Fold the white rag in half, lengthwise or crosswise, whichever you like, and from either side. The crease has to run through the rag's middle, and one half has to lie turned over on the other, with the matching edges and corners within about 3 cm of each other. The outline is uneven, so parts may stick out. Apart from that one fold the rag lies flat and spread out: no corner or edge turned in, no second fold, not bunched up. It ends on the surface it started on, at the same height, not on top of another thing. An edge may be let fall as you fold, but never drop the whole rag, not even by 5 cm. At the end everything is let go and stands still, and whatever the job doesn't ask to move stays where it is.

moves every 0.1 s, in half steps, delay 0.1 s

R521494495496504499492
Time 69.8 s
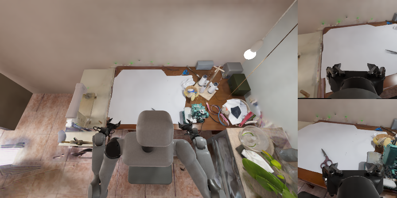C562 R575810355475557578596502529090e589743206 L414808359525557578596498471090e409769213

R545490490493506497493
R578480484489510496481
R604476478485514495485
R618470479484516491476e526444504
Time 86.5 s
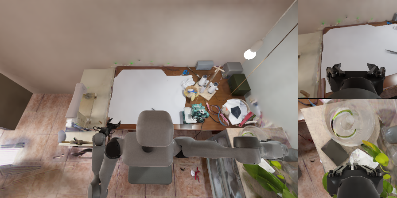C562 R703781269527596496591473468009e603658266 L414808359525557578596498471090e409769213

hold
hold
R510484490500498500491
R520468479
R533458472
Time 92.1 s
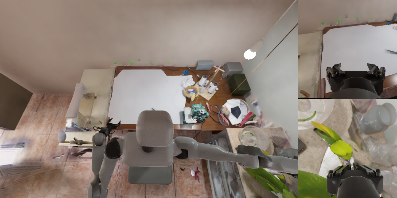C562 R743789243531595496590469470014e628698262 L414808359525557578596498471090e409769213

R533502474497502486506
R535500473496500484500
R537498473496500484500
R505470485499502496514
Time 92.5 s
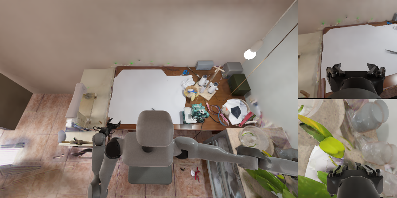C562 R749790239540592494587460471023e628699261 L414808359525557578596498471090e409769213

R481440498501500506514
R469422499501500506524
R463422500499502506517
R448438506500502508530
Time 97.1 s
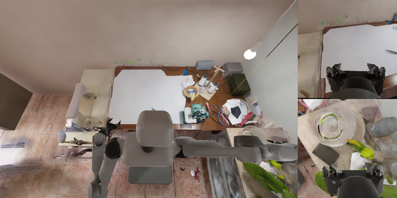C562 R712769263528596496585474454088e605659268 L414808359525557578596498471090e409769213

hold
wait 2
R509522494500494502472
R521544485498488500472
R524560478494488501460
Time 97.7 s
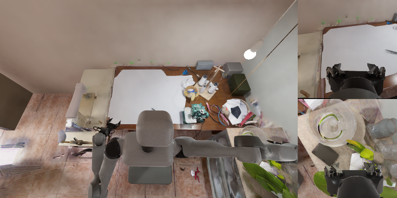C562 R713771263528596497586473457074e606661267 L414808359525557578596498471090e409769213

R524560480495488503465
R526558480497488503466
R526558478498490500480
R524560478498494500491
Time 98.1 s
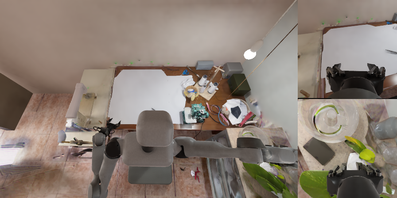C562 R719782259528596496590473466028e613668267 L414808359525557578596498471090e409769213

R524560478498496502500
R522558481498496502500
R521556483498496500500
R516550488e522538487
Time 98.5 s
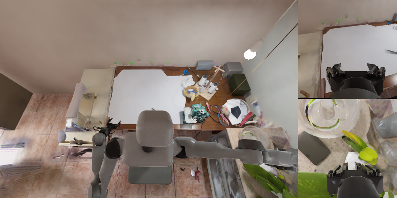C562 R724793255527596496591473469023e619677266 L414808359525557578596498471090e409769213

R510544491e518534488
R508538498
R508536498
R506536499
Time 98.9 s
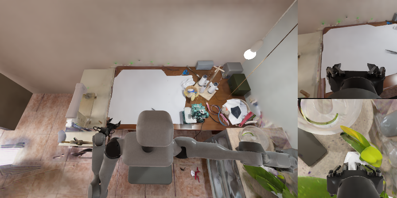C562 R726800253527596496591473470023e622683265 L414808359525557578596498471090e409769213

R505536497
R501526512
R494516526
R491514539
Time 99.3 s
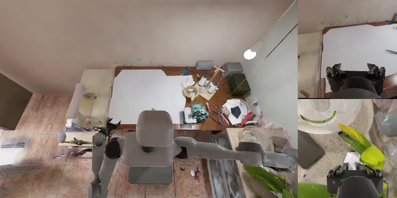C562 R728804253529596495591471470023e624686265 L414808359525557578596498471090e409769213

R489512543
R494506536
R492506539
R492506539
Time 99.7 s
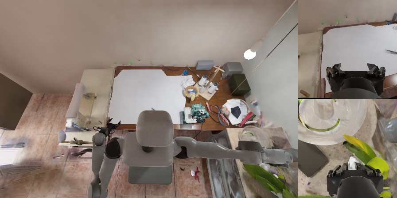C562 R727805261528596496591472470023e624685266 L414808359525557578596498471090e409769213

R492506539
R487484525
R485460514e482472486
R484440502e475462481
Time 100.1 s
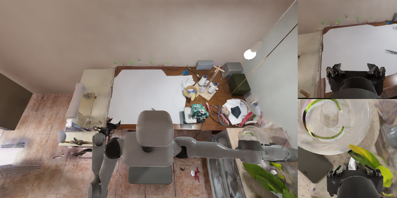C562 R725803266527596496592473470023e623683267 L414808359525557578596498471090e409769213

R486434503
R475430498
R467424489
R460416485
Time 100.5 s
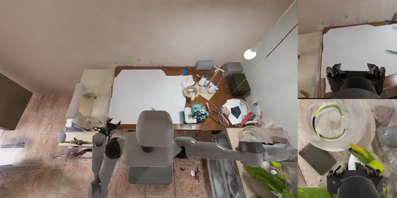C562 R720791267527596497592473470023e617674264 L414808359525557578596498471090e409769213

R457414483
R457414483
R455414484e440446479
R475446489e463470482
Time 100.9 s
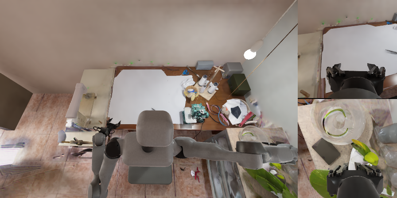C562 R711775264527596496592473470023e607663262 L414808359525557578596498471090e409769213

R494478499
hold
hold
hold
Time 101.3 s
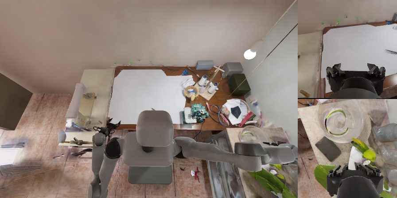C562 R709770263527596496591473470023e602659259 L414808359525557578596498471090e409769213

hold
R485498489509508494487
R470496478518520488487
R460494468523526484481
R462492468523524484487
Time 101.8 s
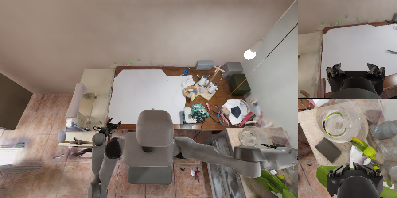C562 R706770261533594501587470460009e597657253 L414808359525557578596498471090e409769213

R463496465523524484495
R467500464523526484500
R471504464523526484500
R475506463523524484500e448506442
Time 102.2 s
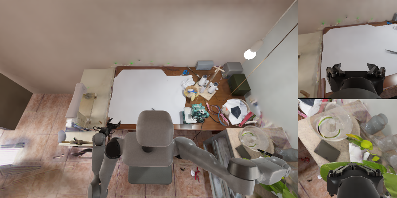C562 R700770254545589509574468441000e585656240 L414808359525557578596498471090e409769213

R476510460523524484500
R479514455521526485500
R481518453523526484500
R483520453523524484500
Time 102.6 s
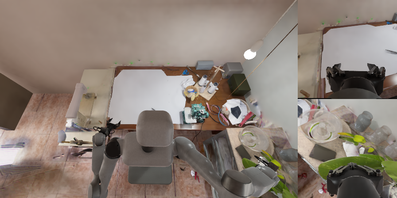C562 R696771246558581513558470424000e576658229 L414808359525557578596498471090e409769213

R486526448523526484500
R490528447523526484500
R489534445523524484500
R491536443523524484500
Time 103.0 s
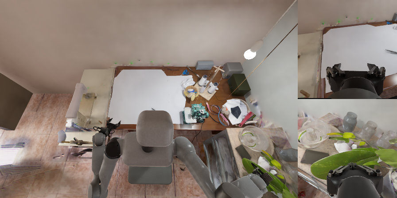C562 R695776236569571514541477412000e569666218 L414808359525557578596498471090e409769213

R490544439524526486500e487544460
R494546438524526486500e494544464
R493534461513516493500
R495534462513514493500
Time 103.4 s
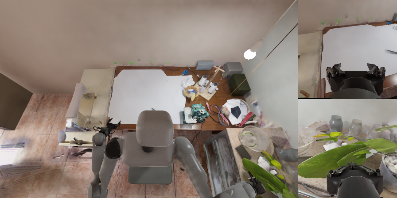C562 R693783225578561512524488404000e566674209 L414808359525557578596498471090e409769213

R500532457514516489500
R497540451514518491500e509530484
R498532464513514493500e518516496
R497530470507508496500
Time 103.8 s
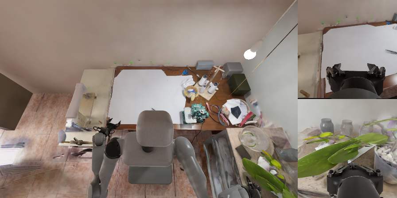C562 R694789217584554509513496401000e566681205 L414808359525557578596498471090e409769213

R499524476505506497500
R499518480505506497500
R500512484503506497500e517500504
R500510484503506497500e523492511
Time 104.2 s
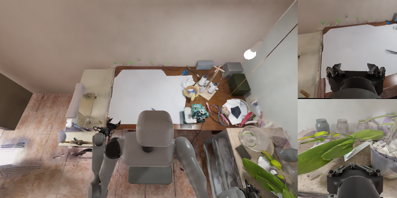C562 R693792213586551507508500400000e567684204 L414808359525557578596498471090e409769213

R499512488
R499512488502504500500
R501510487503504497500
R500510490e515500505
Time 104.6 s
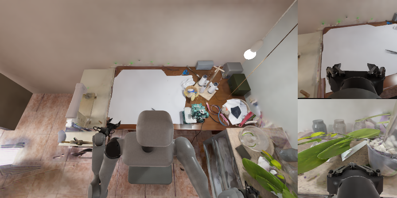C562 R693794211587550506506502400000e570684204 L414808359525557578596498471090e409769213

R498506492e516492509
R499502494
R501500496
R501500496
